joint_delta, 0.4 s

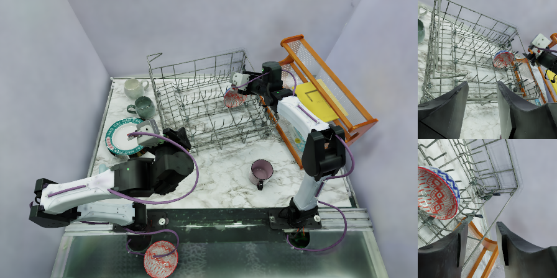R joints 16 105 86 -7 -14 -68, 532 -140 232, 76 49 -43, 58 -21 79, 39. L joints -81 56 68 -45 -81 -64, 196 132 366, 100 3 -8, 7 -86 51, 39. Camera -166 43 956, 50 -1 -87, -2 -100 1

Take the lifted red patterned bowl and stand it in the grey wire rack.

R500481497487503495501 L500500500500500500501
